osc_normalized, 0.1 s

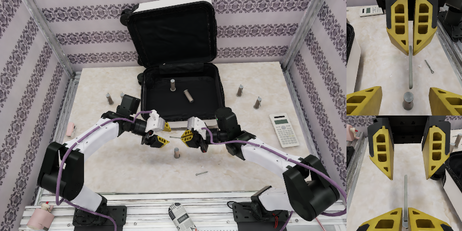R 235 -27 173, 14 93 -35, 99 -15 -1, 3. L 249 35 171, -12 -88 -45, -99 14 -1, 44. Camera -174 -15 977, 54 3 -84, -2 -100 -4

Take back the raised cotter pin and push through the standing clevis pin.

[0.000, 0.000, 0.000, 0.000, 0.000, 0.000, 1.00, 0.003, 0.002, -0.002, -0.005, 0.001, 0.002, 0.04]
